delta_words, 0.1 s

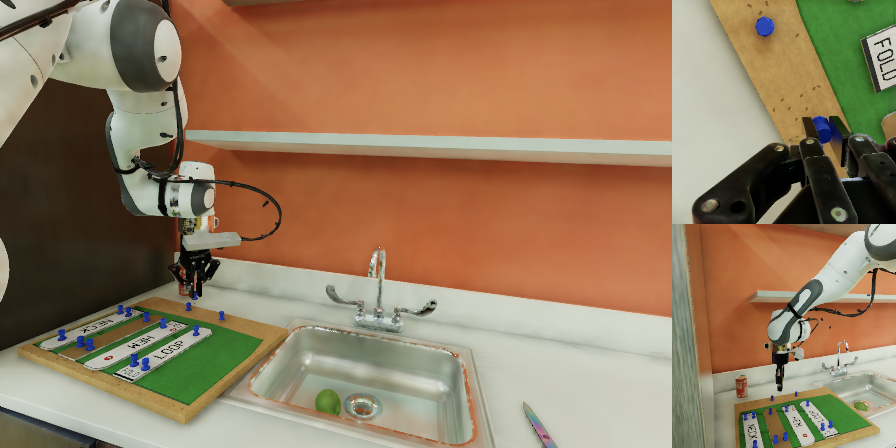R -363 340 843, -3 100 2, -70 -1 -72, 12. Camera 532, 1 16 99, 100 -5 0

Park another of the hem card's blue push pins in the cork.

R right 5 down 21 away 10 tipright 2 close 12
